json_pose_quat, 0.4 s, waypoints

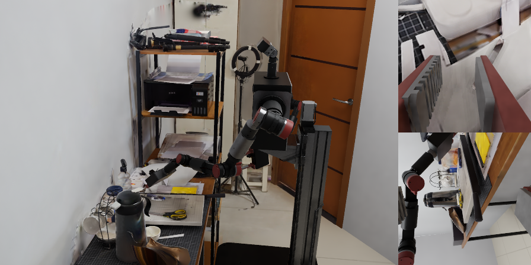R 115 -196 120, 80 57 -17, -14 -10 -98, 70. L 594 13 50, 63 -34 -70, -48 -88 -1, 22. Camera 84 1768 1005, 13 -93 -34, -99 -14 0
{"right": {"position": [0.115, -0.196, 0.120], "rotation": [0.572, -0.681, 0.350, -0.295], "gripper": 0.070}, "left": {"position": [0.594, 0.013, 0.050], "rotation": [0.090, 0.892, -0.231, 0.379], "gripper": 0.022}}

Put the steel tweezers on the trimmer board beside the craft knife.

{"left": {"position": [0.594, -0.007, 0.024], "rotation": [0.095, 0.893, -0.237, 0.370], "gripper": 0.021}}
